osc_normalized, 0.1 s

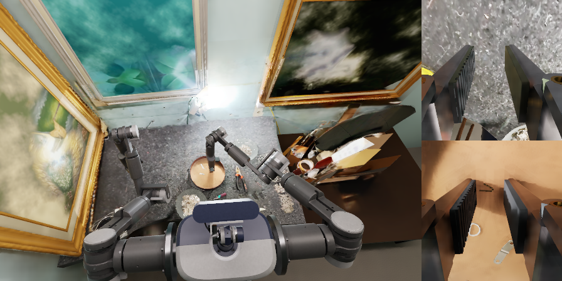R 520 13 17, 0 0 -100, -99 -16 0, 22. L 463 425 180, -3 1 -100, 66 -75 -3, 25. Camera -100 41 1290, 55 -3 -84, -7 -100 -1

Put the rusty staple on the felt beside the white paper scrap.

[-0.009, 0.003, -0.005, 0.000, 0.000, 0.000, 0.43, 0.000, -0.003, 0.000, 0.000, 0.000, 0.000, 0.36]
